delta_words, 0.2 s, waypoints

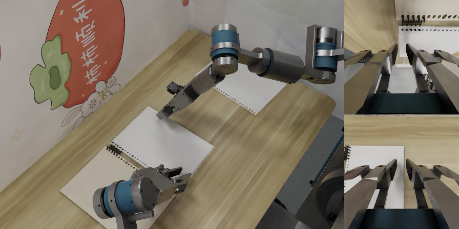R -25 916 715, -41 86 30, 60 0 80, 23. L 28 909 496, 42 72 56, -80 0 61, 22. Camera 953, 0 79 61, 100 0 0

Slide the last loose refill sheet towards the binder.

R up 7 near 1 tipaway 0 open 1 L up 6 near 1 tipnear 2 tipleft 1 open 2
